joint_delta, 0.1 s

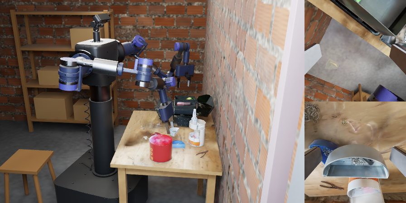R joints -8 92 -10 -67 72 78 -91, 457 -8 82, 25 -4 -97, 0 100 -5, 88. L joints 45 62 -80 -110 -56 145 -10, 415 482 236, -5 0 -100, -66 -75 3, 90. Camera 934 -1680 909, -32 88 -34, 94 34 0

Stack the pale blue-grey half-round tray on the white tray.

R504470497513521451372498
